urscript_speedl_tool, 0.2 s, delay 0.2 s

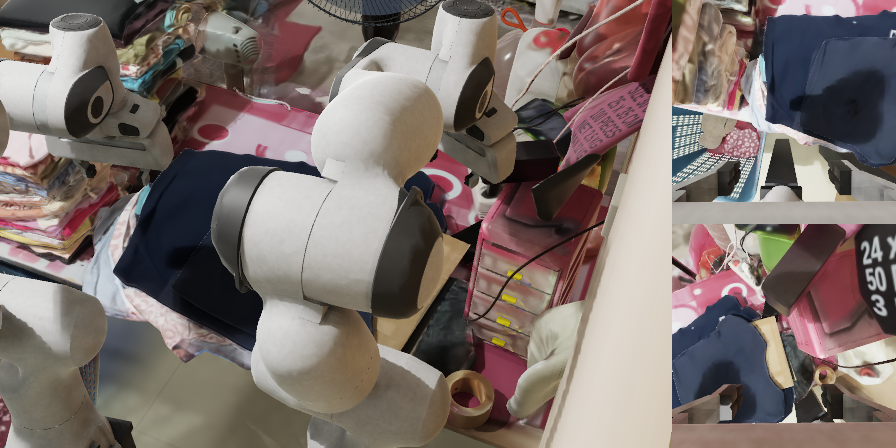R 178 863 968, 2 100 3, 69 0 -72, 69. L -357 915 1007, 1 100 -1, 98 -1 -20, 78. Camera 1228, 0 72 70, 100 0 0

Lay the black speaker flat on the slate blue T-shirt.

speedl(in_tool([0.110, 0.008, 0.000, -0.03, 0.00, 0.43]), a=5) # right
rq_move(26) # right
speedl(in_tool([0.000, 0.000, 0.000, 0.00, 0.00, 0.00]), a=5) # left
rq_move(0) # left
